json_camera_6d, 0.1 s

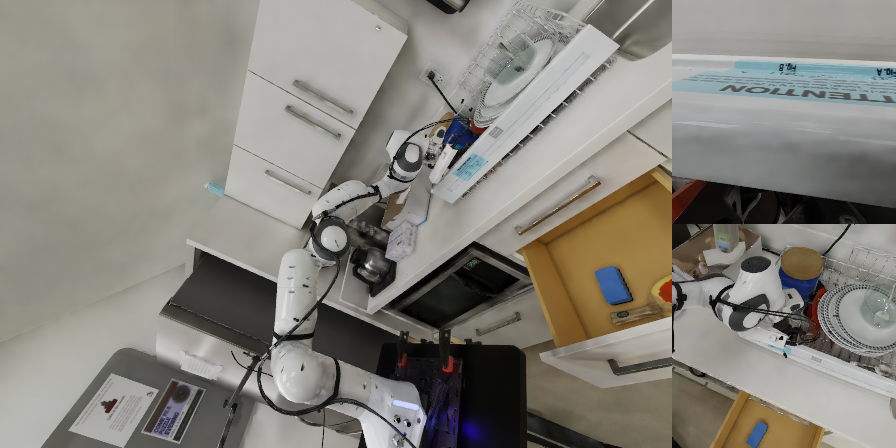R 518 -198 949, 96 29 -1, -20 68 71, 54. Camera 542, -89 -43 -15
{"arm": {"position": [0.518, -0.198, 0.949], "rotation": [-0.212, 0.677, -0.705, -0.197, 0.677, 0.709], "gripper": 0.054}}

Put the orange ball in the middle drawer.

{"arm": {"position": [0.519, -0.199, 0.947], "rotation": [-0.204, 0.677, -0.707, -0.205, 0.677, 0.707], "gripper": 0.053}}
